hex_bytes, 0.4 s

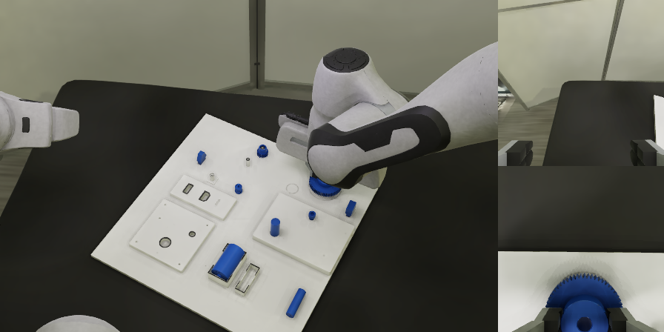R 144 918 687, 0 100 -3, 88 -1 -48, 33. L -359 746 678, 7 71 70, 100 0 -9, 76. Camera 955, 0 79 61, 100 0 0

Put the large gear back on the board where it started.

7FF80080B7FB80680CCCE800800800800800800001
